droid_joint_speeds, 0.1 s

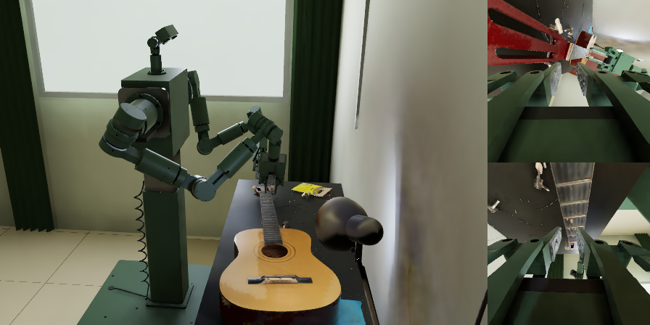R joints 147 -105 66 71 47 -106 -40, 446 -56 153, -6 57 -82, -100 -2 6, 27. L joints -102 -111 72 -109 -52 117 -35, 387 148 139, 6 -93 -35, 35 -31 88, 27. Camera 522 -1773 891, -10 93 -34, 99 11 0

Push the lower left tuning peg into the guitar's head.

[0.31, -0.31, -0.38, -0.36, -0.60, -0.13, 1.21, 0.68, 0.59, -0.46, 0.19, -0.41, 0.15, -0.75, 1.15, 0.67]
